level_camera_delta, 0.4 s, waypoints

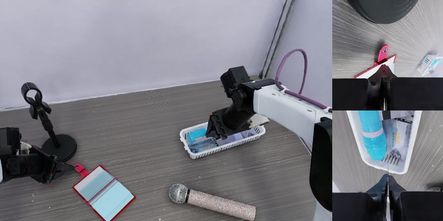R 136 637 499, -13 94 33, 32 35 -88, 0. L -280 701 424, 36 74 57, 37 -67 65, 0. Camera 741, 0 73 68, 100 -1 0

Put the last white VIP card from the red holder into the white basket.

R500500501500500500499 L499487507505502500500
